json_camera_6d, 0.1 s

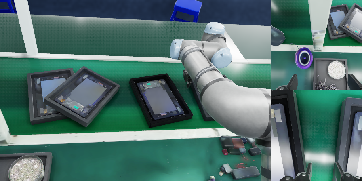R 276 -28 1165, -12 69 71, 97 -7 24, 44. L -436 36 499, -18 28 94, 98 -2 19, 88. Camera 864, 12 -69 -71
{"right": {"position": [0.276, -0.028, 1.165], "rotation": [-0.216, -0.716, 0.664, 0.969, -0.073, 0.236], "gripper": 0.044}, "left": {"position": [-0.436, 0.036, 0.499], "rotation": [-0.076, -0.960, 0.270, 0.981, -0.023, 0.192], "gripper": 0.088}}

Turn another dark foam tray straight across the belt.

{"right": {"position": [0.227, -0.048, 1.139], "rotation": [-0.322, -0.704, 0.633, 0.939, -0.152, 0.309], "gripper": 0.044}, "left": {"position": [-0.436, 0.036, 0.499], "rotation": [-0.076, -0.960, 0.270, 0.981, -0.023, 0.192], "gripper": 0.088}}
